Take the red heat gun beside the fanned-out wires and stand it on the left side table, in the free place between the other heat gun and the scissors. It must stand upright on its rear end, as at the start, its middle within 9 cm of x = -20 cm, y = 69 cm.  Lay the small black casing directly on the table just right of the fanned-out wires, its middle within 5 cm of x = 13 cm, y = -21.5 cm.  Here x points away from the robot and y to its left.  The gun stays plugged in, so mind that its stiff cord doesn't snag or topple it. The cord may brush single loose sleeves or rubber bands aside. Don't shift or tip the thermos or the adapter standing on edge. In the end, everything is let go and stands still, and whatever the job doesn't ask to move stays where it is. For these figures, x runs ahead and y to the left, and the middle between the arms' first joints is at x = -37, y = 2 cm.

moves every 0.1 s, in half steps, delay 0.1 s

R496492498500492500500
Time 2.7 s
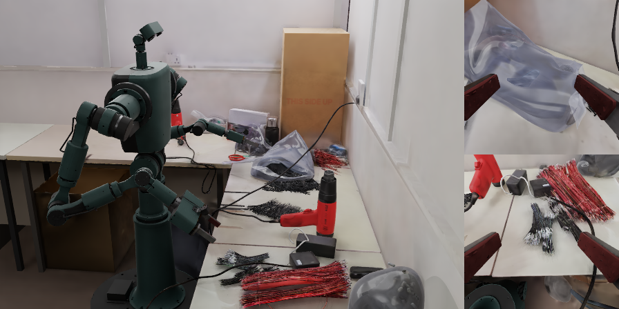C520 R487687576579561491487503401086e362670579 L530683780593535489499471404086e392677788

R493480495498484501500 L502496499
R487466490497474503500e493444361 L502496499
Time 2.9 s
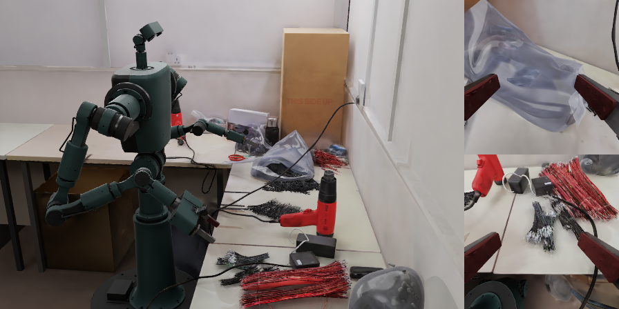C520 R487686576578562495491503400086e362668575 L530683780593535489499471404086e392677788

R481458487497464503500e485404321
R477448485495454504500
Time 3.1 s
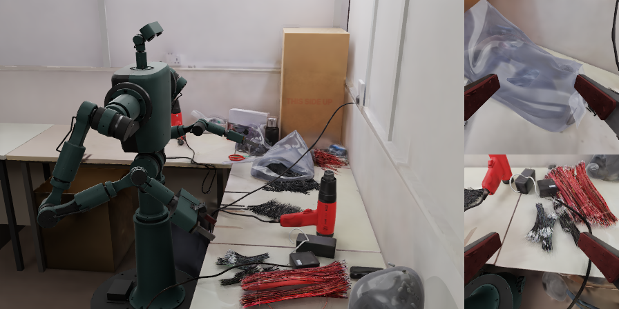C520 R484681574577563505505501400086e360658556 L530683780593535489499471404086e392677788

R476438486497448505500
R490428490494448508500e538270322
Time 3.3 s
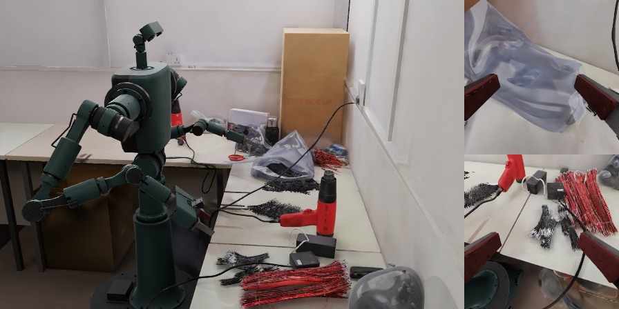C520 R482677573575564516520501402086e360646541 L530683780593535489499471404086e392677788

R502422499493450511500e581200340
R532422517491466515500
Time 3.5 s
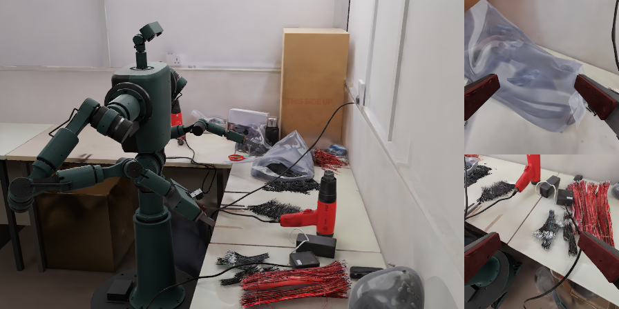C520 R482668572569566529538500408086e365621524 L530683780593535489499471404086e392677788

R562426537491480518500
R578442532491492508500
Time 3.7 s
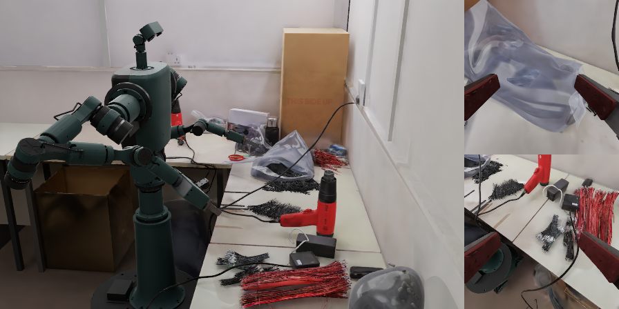C520 R487660575562571534547501412086e380593515 L530683780593535489499471404086e392677788

R552476529
R562484545496496501500
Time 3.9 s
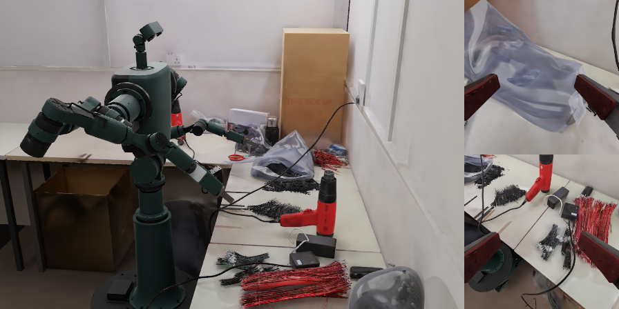C520 R494654578561572533548500412086e396573515 L530683780593535489499471404086e392677788

R591492555503500495500
R602508561505498488500
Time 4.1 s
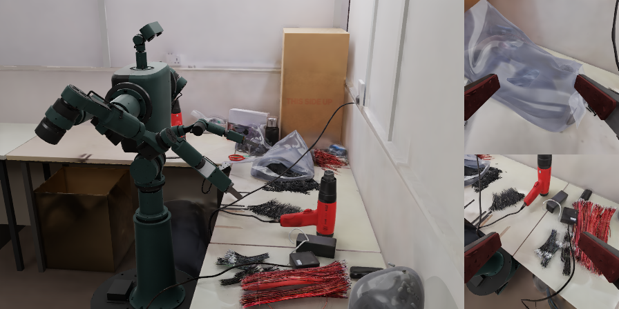C520 R506651584563570534547500412086e411568516 L530683780593535489499471404086e392677788

R601516557509500480500
R594532558512500477500
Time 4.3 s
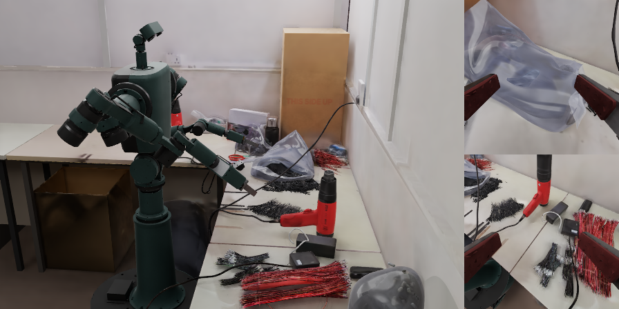C520 R514653587567566534546500411086e421571515 L530683780593535489499471404086e392677788

R591540555512498477500
R591540557513498474500
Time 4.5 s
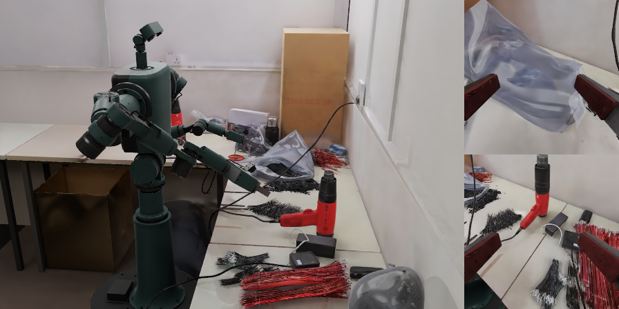C520 R528657593574556536545499411086e433582515 L530683780593535489499471404086e392677788

R587538556514500476500
R584536555515500477500
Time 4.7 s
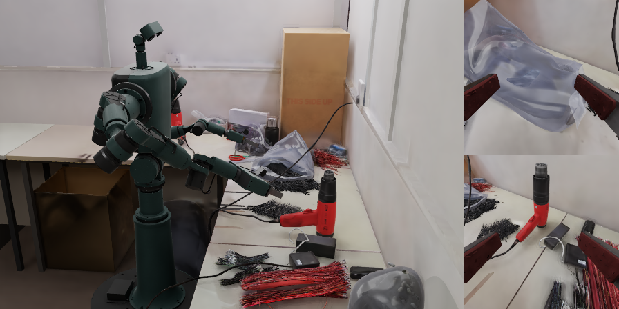C520 R536659596578549538544498410086e440590516 L530683780593535489499471404086e392677788

R575532550514500479500e573566539
R565530548510498481500e567550544
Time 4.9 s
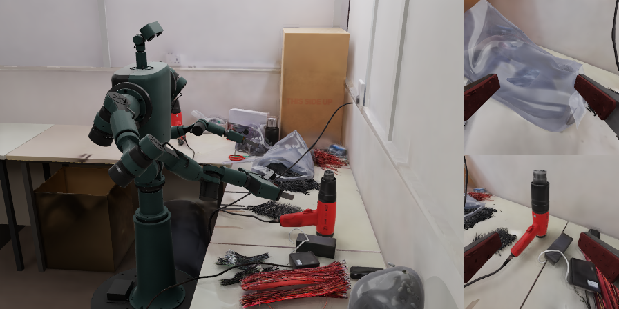C520 R547664602584538539542500409086e449600520 L530683780593535489499471404086e392677788

R551520543509498485500
R543518537508498488500
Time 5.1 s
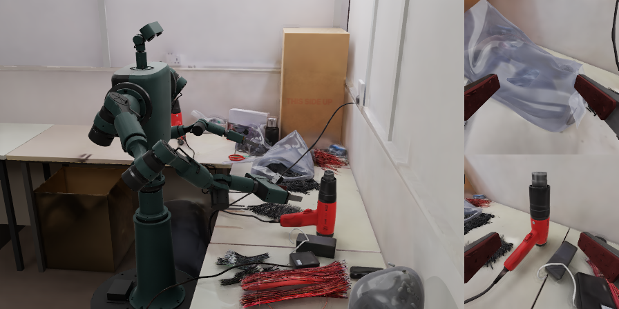C520 R552665604585533540543499410086e453604523 L530683780593535489499471404086e392677788

R529512533506498492500
R520510525505498493500e534498529
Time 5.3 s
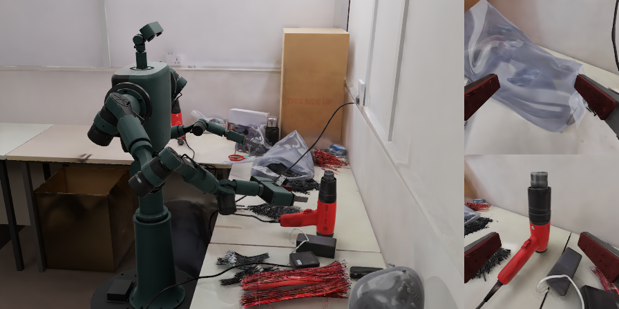C520 R556667606587529540543498410086e457608526 L530683780593535489499471404086e392677788

R510506518e528486521
R500498513
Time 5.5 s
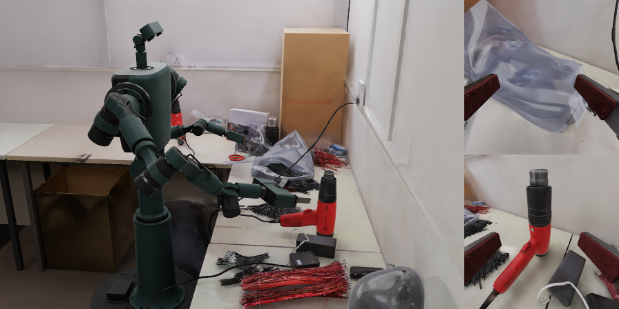C520 R559668607588526541542499409086e459609528 L530683780593535489499471404086e392677788

R498500510
R496500511
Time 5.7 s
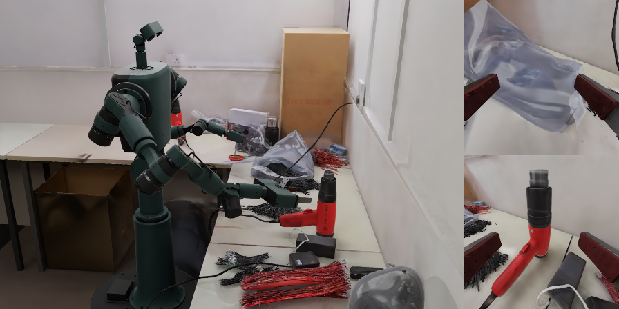C520 R559668608588526541542499409086e460608529 L530683780593535489499471404086e392677788

R496500511
R498502510
R498502507
R498500504
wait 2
R512512508502502499500
R525524515502502496500
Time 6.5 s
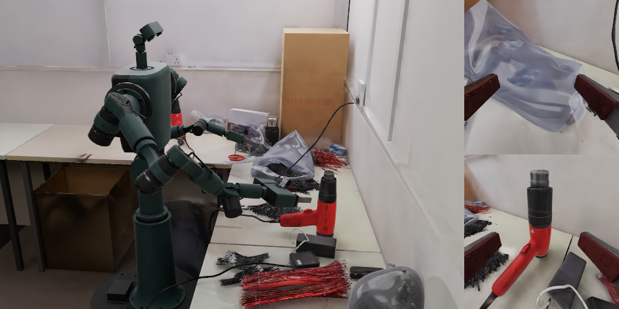C520 R559668609588525541543499410086e461609529 L530683780593535489499471404086e392677788

R540540524504502492500
R551548531505502491500e553532565
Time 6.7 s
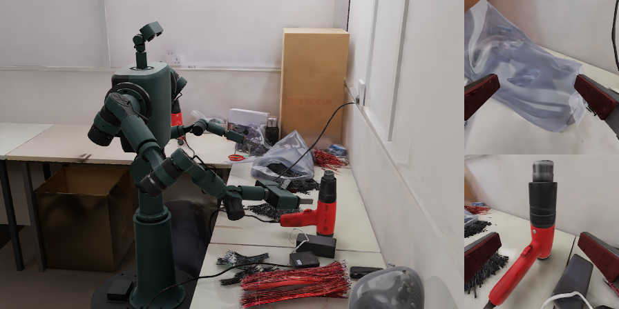C520 R562671611588523541542499409086e464612533 L530683780593535489499471404086e392677788

R559546537505500493500e561518577
R566536539501498494500
